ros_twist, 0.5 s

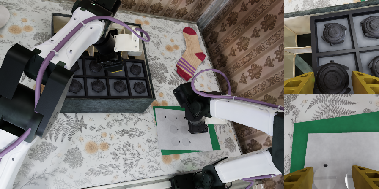R 215 -367 35, 8 -66 -74, -99 5 -16, 44. L 401 -39 136, 0 -63 -77, -99 8 -7, 40. Camera 2 197 723, 39 -41 -82, -18 -91 38

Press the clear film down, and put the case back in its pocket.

right_twist: {linear: {x: 0.001, y: 0.000, z: 0.002}, angular: {x: 0.00, y: 0.00, z: -0.01}}
right_gripper: {position: 0.044}
left_twist: {linear: {x: 0.000, y: 0.000, z: -0.001}, angular: {x: -0.01, y: 0.00, z: 0.00}}
left_gripper: {position: 0.026}
